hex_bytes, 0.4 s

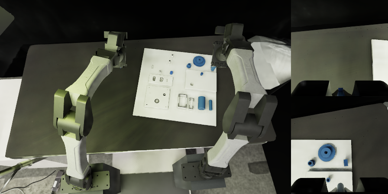R 301 756 478, 6 86 51, 99 0 -13, 13. L -133 796 516, 2 77 63, 100 1 -4, 7. Camera 877, -1 92 40, 100 1 0

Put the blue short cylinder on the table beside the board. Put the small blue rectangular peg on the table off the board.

8E89BA8C978B80A8EEFFF7885C27B884E8067A6FFF
